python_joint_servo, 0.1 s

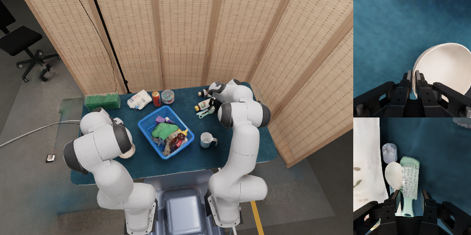R joints -9 39 0 -104 31 134 -17, 623 -284 31, -1 38 -92, -87 -45 -18, 36. L joints -4 6 24 -146 -12 137 31, 372 374 87, -18 -17 -97, -70 -67 25, 6. Camera -166 21 1248, 53 -2 -85, -8 -100 -2
right.servo_j([-0.160, 0.675, 0.000, -1.820, 0.544, 2.335, -0.297])
right.gripper.move(0.036)
left.servo_j([-0.078, 0.098, 0.427, -2.555, -0.204, 2.399, 0.549])
left.gripper.move(0.006)

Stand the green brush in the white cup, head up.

right.servo_j([-0.159, 0.674, -0.001, -1.821, 0.543, 2.336, -0.296])
right.gripper.move(0.033)
left.gripper.move(0.000)
